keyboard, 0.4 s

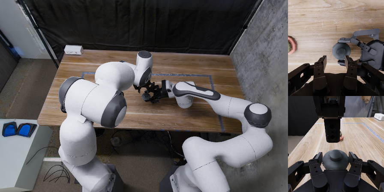R 41 1022 661, -93 37 2, 2 0 100, 59. L 19 959 658, 0 100 0, 100 0 -3, 43. Camera 1114, 2 84 54, 100 -2 0

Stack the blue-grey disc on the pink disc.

R> d51 r2 w3 e3 x40 L> a28 r16 s20
